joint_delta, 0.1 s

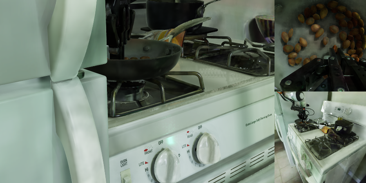R joints 19 23 17 -99 -7 122 8, 550 362 64, 1 1 -100, -50 87 0, 9. Camera 59 774 209, 69 -65 -30, -68 -73 0

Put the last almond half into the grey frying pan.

R500500501500500500500494
